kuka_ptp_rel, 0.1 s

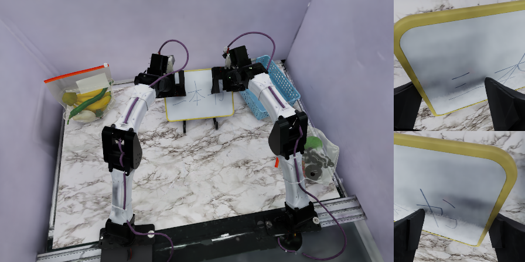R joints 17 136 133 -49 -8 12, 543 -102 135, 53 33 -78, 21 -95 -25, 87. L joints -18 131 125 -44 7 -15, 536 104 138, 56 -30 -77, -17 -95 25, 87. Camera -105 48 971, 48 -3 -88, -8 -100 -1

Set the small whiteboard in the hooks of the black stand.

R: PTP_REL {A1 0.14, A2 0.17, A3 0.85, A4 -0.29, A5 -0.30, A6 0.06}
R: GRIP(84.8)
L: GRIP(85.2)
